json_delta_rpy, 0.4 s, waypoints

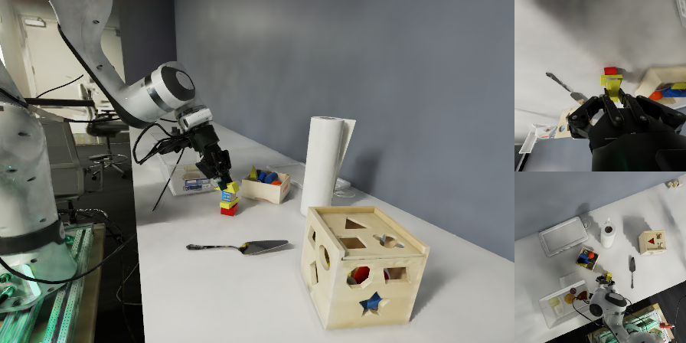R 438 1 89, 34 -38 -86, 75 66 0, 28. Camera 210 -636 350, 43 85 -31, 90 -44 5

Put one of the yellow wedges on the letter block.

{"arm": {"position": {"x": 4.2, "y": -0.9, "z": 1.8}, "rotation": {"roll": -0.2, "pitch": -0.2, "yaw": 0.1}, "grip": 0.00}}
